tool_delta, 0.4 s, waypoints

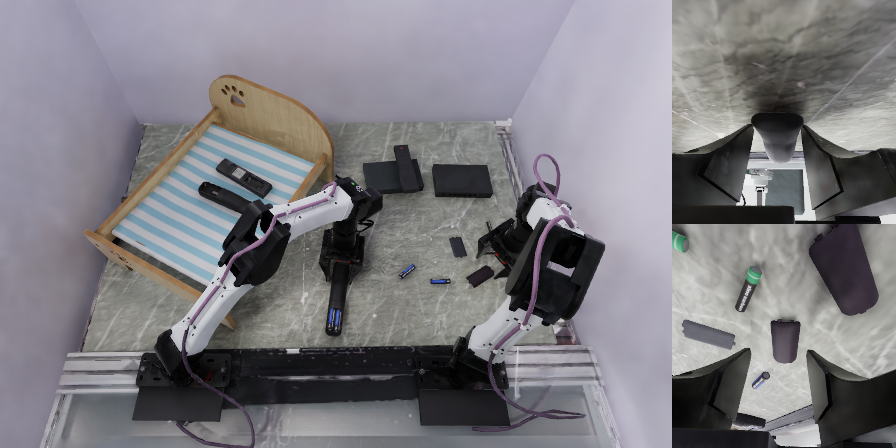R 399 918 420, 3 100 4, 53 2 -85, 59. L 23 942 396, -4 97 -24, 99 1 -12, 51. Camera 958, 1 86 50, 100 -2 0

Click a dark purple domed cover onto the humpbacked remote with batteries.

R489506504498495502501 L501502498499501500499
